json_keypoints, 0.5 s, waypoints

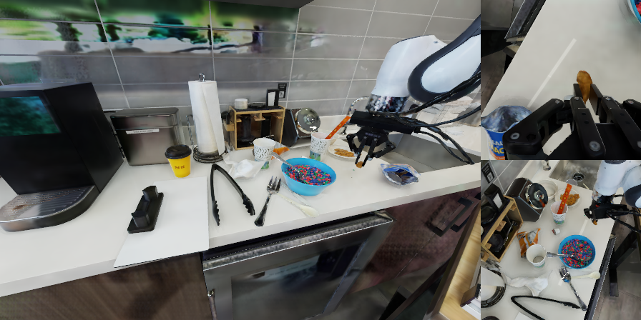R 379 52 87, 0 1 -100, 97 25 0, 18. Camera 186 667 370, 74 -47 -49, -54 -84 0
{"arm": {"points": [379.3, 51.1, 206.9, 361.0, 47.6, 86.8, 397.4, 57.1, 86.9]}}

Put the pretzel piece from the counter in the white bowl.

{"arm": {"points": [413.9, -71.9, 235.0, 402.1, -85.9, 114.9, 424.2, -56.1, 115.0]}}
